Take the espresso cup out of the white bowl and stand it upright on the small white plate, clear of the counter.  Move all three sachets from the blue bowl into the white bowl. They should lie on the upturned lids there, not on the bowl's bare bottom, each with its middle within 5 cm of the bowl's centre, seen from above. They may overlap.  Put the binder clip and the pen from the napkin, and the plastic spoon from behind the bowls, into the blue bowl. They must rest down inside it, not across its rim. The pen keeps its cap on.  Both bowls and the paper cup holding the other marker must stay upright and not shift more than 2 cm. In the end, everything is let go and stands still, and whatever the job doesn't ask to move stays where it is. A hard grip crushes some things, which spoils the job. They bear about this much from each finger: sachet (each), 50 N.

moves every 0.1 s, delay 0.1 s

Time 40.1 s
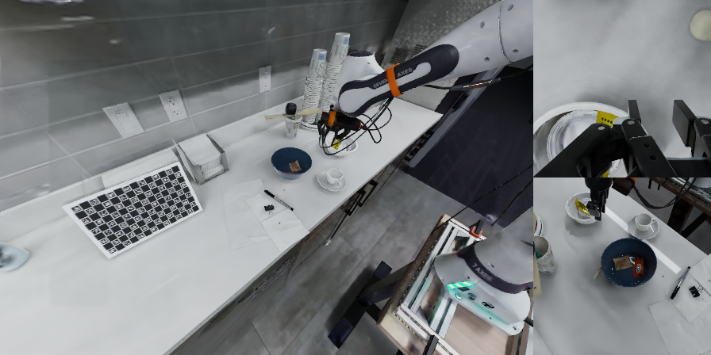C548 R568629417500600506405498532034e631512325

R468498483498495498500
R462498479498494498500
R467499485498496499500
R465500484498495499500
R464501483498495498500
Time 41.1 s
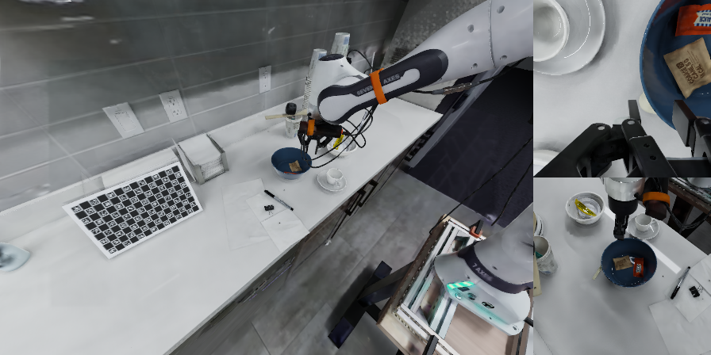C548 R548629401504600502402503521034e624514323

R466503485498496499500
R469504487498496499500
R473503490498497499500
R475503491498497499500
R477502492499497499500
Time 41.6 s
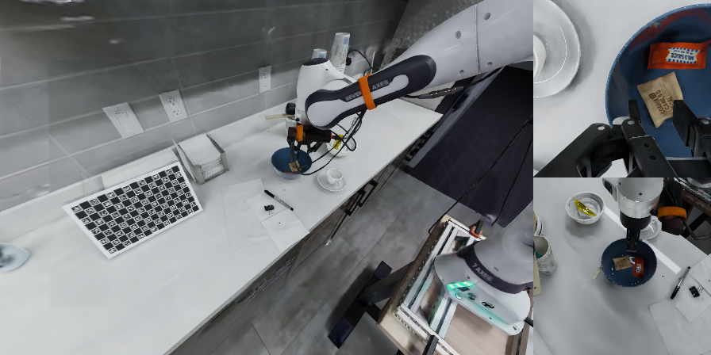C548 R538630394506600501401506515034e620517323

R479502493
R481501495499498500500
R483501496
R485501496499498500500
R485501496
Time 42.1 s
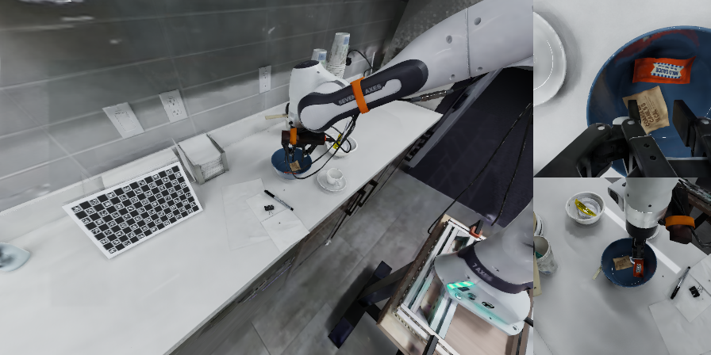C548 R533631391507600500401507513034e617519323

R485501495
R487500497
R490500498
R492499500
R493499501
